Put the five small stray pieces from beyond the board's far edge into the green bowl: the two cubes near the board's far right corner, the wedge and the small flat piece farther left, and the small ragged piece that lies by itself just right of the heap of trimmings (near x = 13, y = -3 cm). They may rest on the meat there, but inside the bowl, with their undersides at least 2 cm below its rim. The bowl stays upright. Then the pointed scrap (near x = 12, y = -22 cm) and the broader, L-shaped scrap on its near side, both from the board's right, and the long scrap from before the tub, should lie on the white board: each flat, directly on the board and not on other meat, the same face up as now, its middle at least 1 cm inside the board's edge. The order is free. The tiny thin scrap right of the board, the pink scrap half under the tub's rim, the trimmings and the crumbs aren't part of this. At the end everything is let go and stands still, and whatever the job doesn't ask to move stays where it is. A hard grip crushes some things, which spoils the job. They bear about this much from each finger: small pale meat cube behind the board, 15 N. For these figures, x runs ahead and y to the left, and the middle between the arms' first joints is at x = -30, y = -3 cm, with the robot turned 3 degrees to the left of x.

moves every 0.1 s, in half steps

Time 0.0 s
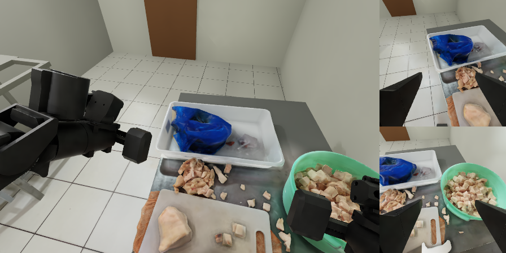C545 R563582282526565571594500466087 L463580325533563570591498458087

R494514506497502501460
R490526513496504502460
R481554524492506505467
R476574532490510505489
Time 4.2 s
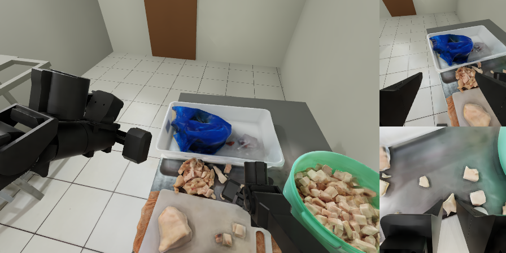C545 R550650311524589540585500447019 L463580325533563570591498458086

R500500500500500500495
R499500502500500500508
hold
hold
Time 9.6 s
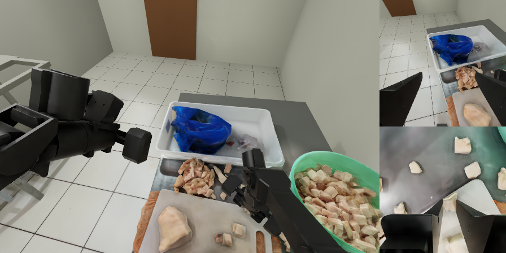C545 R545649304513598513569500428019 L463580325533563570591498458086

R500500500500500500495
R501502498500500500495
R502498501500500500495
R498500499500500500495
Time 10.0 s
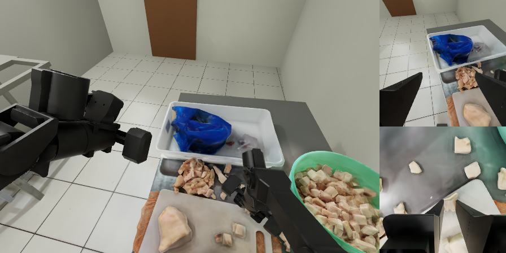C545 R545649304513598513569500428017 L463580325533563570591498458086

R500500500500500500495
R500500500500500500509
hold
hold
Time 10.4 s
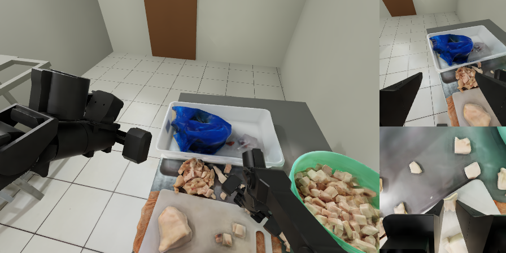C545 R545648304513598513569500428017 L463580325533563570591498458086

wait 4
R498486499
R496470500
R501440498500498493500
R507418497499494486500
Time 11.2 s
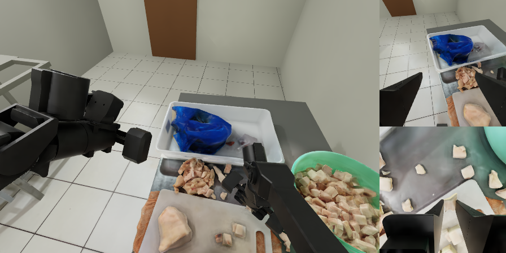C545 R545640304516598513570498429017 L463580325533563570591498458086

R519398495500490477500
R529388492500486474500
R545390488502486478500
R557394488505486484500
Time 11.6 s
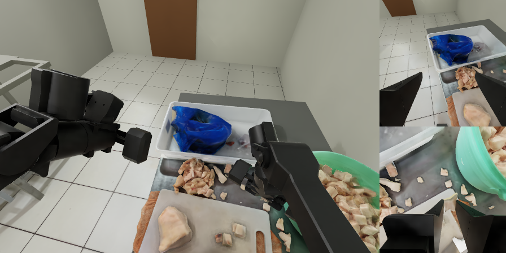C545 R550621303528595516575488435017 L463580325533563570591498458086

R578414487506486490500
R591430485507486493500
R606458488508486495500
R612478489507484497500
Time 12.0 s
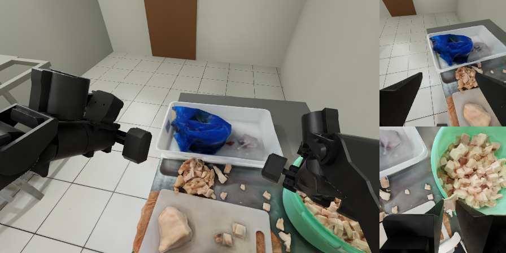C545 R571607300531592524581487442017 L463580325533563570591498458086

R617504492504484498500
R618518495503486499500
R614530497504488500500
R611536498506488501500
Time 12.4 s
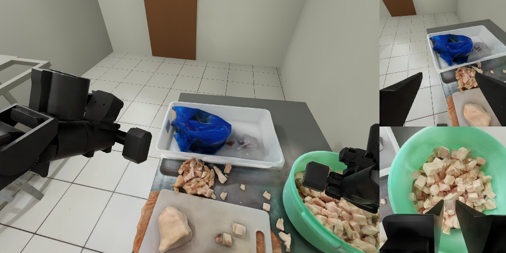C545 R595611299529591530586489450017 L463580325533563570591498458086

R588540498504488500500
R567540498503490499500
R535538500
R516536500
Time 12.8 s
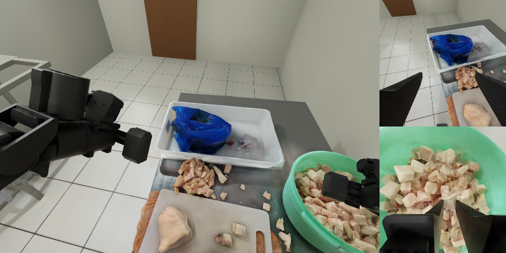C545 R607618298527590533588490454017 L463580325533563570591498458086

R502522501
R500510500
hold
hold
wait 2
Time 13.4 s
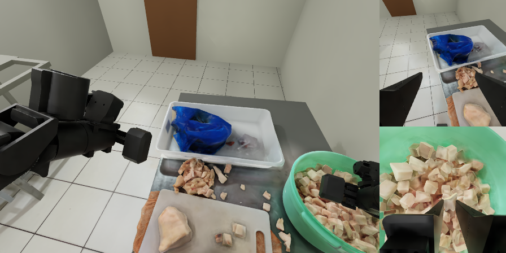C545 R607620299527590533589490455017 L463580325533563570591498458086

R500500500500500500515
R500498500502500501515
R496486500500500500508
R492470498
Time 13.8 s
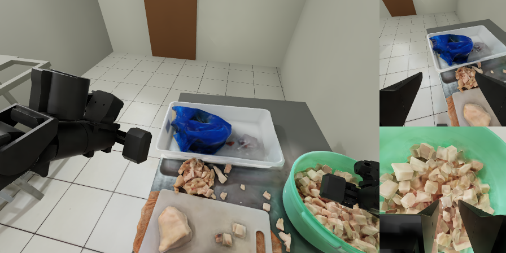C545 R606619299526591533589491455030 L463580325533563570591498458086

R471462501499502502500
R452462506498502503500
R418466511493504503500
R396466514492504505500
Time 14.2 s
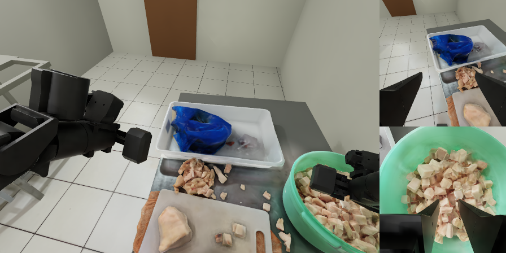C545 R594611300525592530588491453030 L463580325533563570591498458086

R382472517491504506500
R381480519491504506500
R381494521489506507500
R381506526490504508500
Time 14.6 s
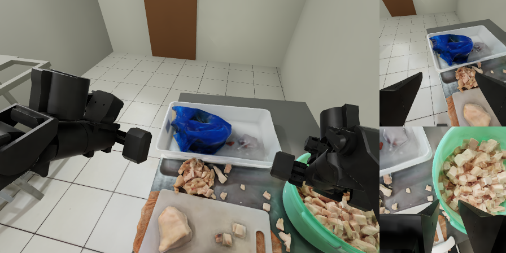C545 R570608304522595523587492451030 L463580325533563570591498458086

R384528525491504511500
R388544525490504513500
R396560525490504513500
R398568525492504514500
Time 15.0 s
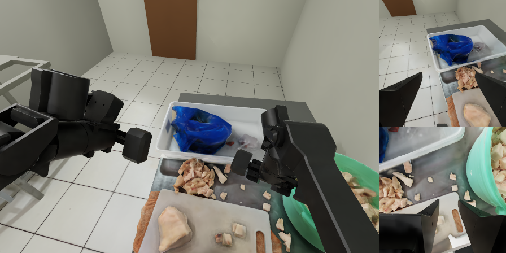C545 R550615308516597517586495450030 L463580325533563570591498458086

R403576528492504514500
R405580529490504513500
R421574526491504511500
R433568522494502510500
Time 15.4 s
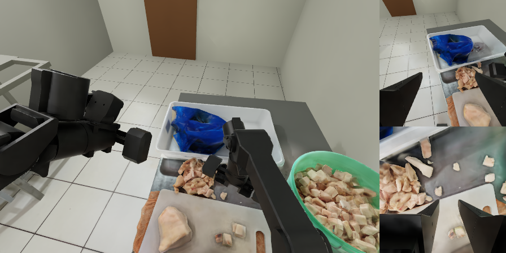C545 R530633314507599510585499447030 L463580325533563570591498458086

R461552514497502505500
R482542506
R496522502
R499508502
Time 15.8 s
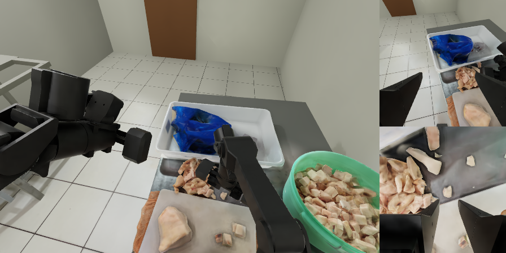C545 R526640315505599508585500447030 L463580325533563570591498458086

hold
hold
hold
hold
R503516502
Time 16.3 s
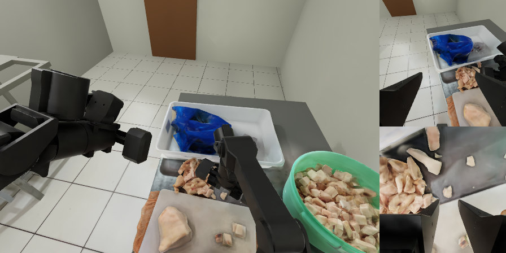C545 R526640315505599509585500447030 L463580325533563570591498458086

R504534505
R502548504
R502552504
R502542504
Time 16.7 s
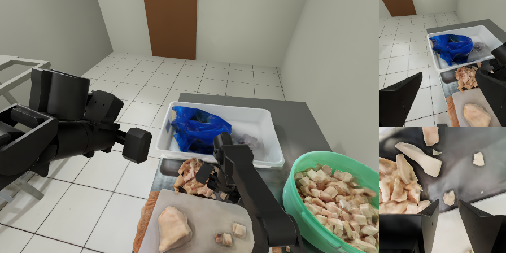C545 R526649316505599508585500447030 L463580325533563570591498458086

R503530502
R502514501
R500504500
hold
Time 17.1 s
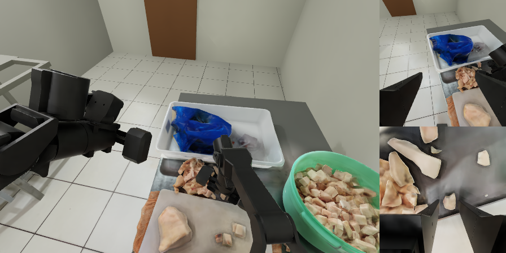C545 R526651316505599509585500447030 L463580325533563570591498458086

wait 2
R500502500500500500495
R500500500500500500495
R500500500500500500495
R503500499500500500495
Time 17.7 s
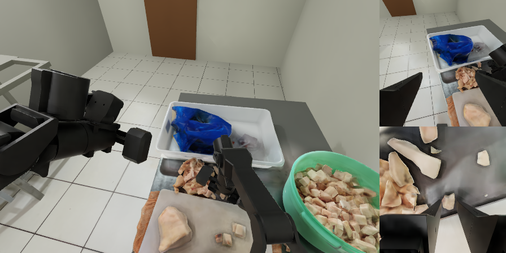C545 R526651316505599509585500447022 L463580325533563570591498458086

R500502500500500500495
R498502499500500500495
R500500500500500500495
R500502500500500500495
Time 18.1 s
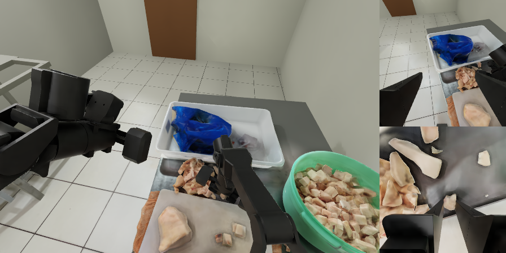C545 R526651316505599509585500447017 L463580325533563570591498458086

R500502500500500500495
R500500500500500500495
R500500500500500500495
R500502500500500500509
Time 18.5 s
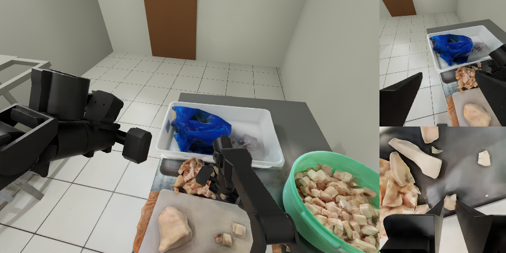C545 R526651316505599509585500447016 L463580325533563570591498458086

hold
hold
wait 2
R501482498
R504466498
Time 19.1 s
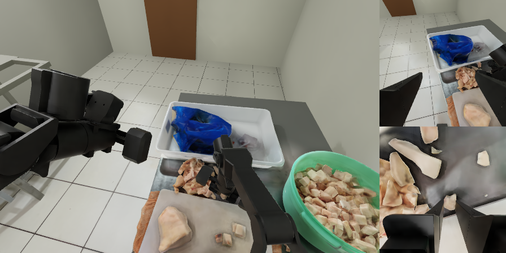C545 R527650316505599508585500447017 L463580325533563570591498458086

R525438497505496499500
R545416492509494496500
R567402490513492494500
R579396485514492492500
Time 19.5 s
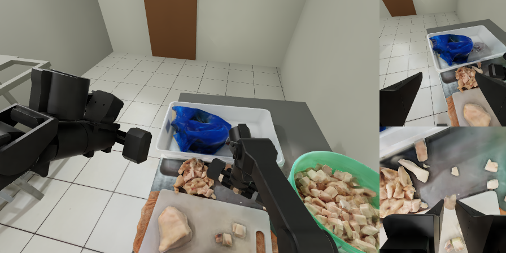C545 R537634314508599514587501450017 L463580325533563570591498458086

R585396484515490491500
R587400485515490491500
R593408486515490491500
R598414485515490491500
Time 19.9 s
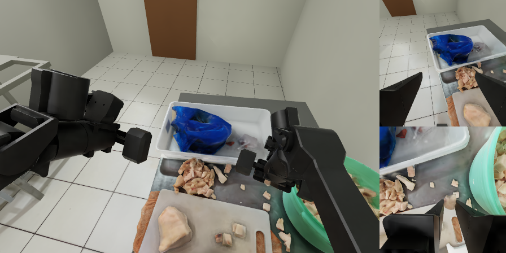C545 R555615311513596525590500456017 L463580325533563570591498458086

R609434482516488489500
R616454482518486490500
R623482484517488492500
R625502487516488493500
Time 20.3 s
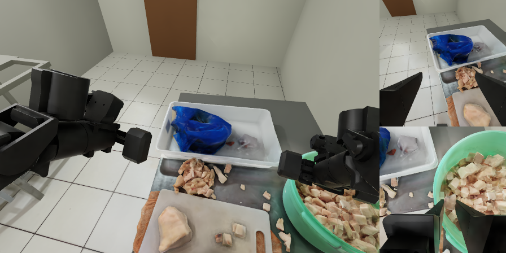C545 R580608308516592537593499463017 L463580325533563570591498458086

R621520490515488495500
R618534490515486495500
R597540491512488496500
R575538492509492496500
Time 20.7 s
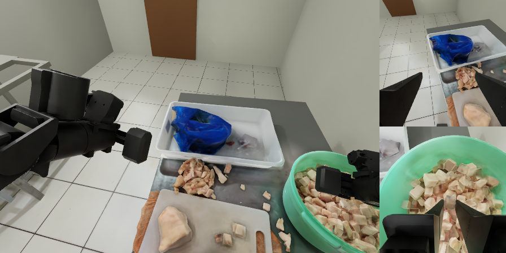C545 R601615305515588546596499471017 L463580325533563570591498458086

R538536500505496499500
R518534504
R504518505
R502504501
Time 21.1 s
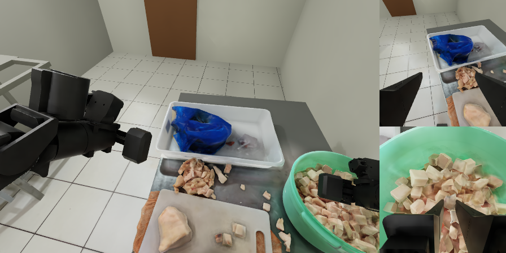C545 R605622306514587547596500472017 L463580325533563570591498458086

R499496502
R501494503
R501496503
R501494503
R500498500
